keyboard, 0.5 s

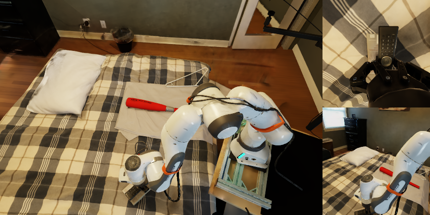R -116 1149 282, 2 100 -1, 68 -2 -73, 50. Camera 1187, 0 81 58, 100 0 0

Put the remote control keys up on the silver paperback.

> f10 x40
